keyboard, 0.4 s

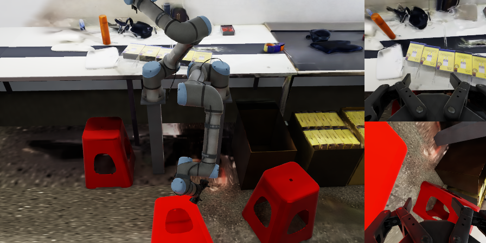R 135 1485 1138, 51 75 42, 49 -66 57, 88. L -260 733 2058, -3 87 49, 100 3 1, 87. Camera 1896, 0 63 77, 100 0 0

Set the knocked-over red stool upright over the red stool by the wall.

R> a98 f23 w6 k2 e17 l2
